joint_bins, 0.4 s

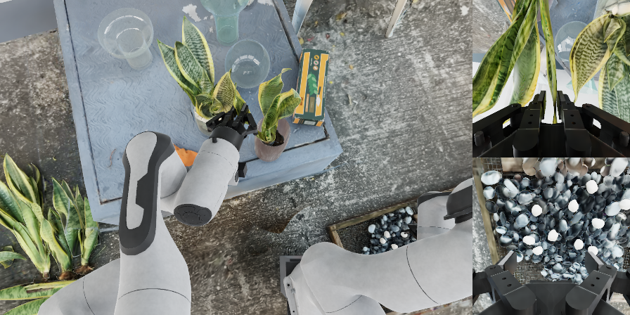R joints -59 41 -8 -138 37 171 -73, 114 -670 181, -3 10 -99, -96 -28 0, 85. L joints 29 -41 -59 -158 33 201 54, 443 -43 652, 85 -27 -46, 17 95 -26, 16. Camera 113 -47 1406, 26 2 -96, 0 -100 -2

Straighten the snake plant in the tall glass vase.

128 128 128 128 128 128 128 255 128 128 128 128 128 128 128 45
